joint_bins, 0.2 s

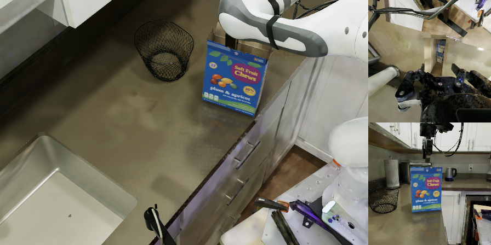R joints -22 -32 33 -135 5 116 -26, 436 77 283, 15 -21 -97, -53 81 -25, 86. Camera -263 732 1202, 48 -33 -81, -56 -83 0

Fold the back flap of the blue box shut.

127 128 129 129 128 127 128 249
